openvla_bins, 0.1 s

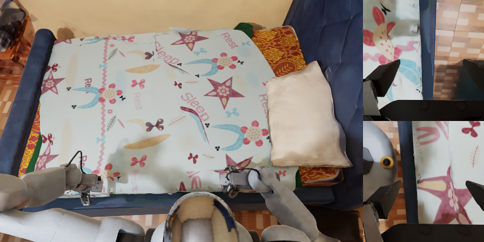R 203 288 1166, -32 25 91, 5 -96 28, 98. L -425 347 1187, 3 48 88, 1 88 -48, 98. Camera 1519, -8 -46 -89

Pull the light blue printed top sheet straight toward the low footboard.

done
